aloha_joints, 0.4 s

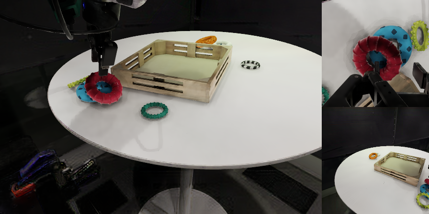R joints 8 -9 8 -151 29 140 6, 389 167 90, -8 32 -95, 21 93 29, 52. Camera 171 -331 291, 54 65 -54, 76 -65 -4
[0.136, -0.161, 0.148, -2.634, 0.501, 2.438, 0.112, 0.60]

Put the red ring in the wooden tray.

[0.156, -0.080, 0.161, -2.641, 0.532, 2.539, 0.094, 0.60]
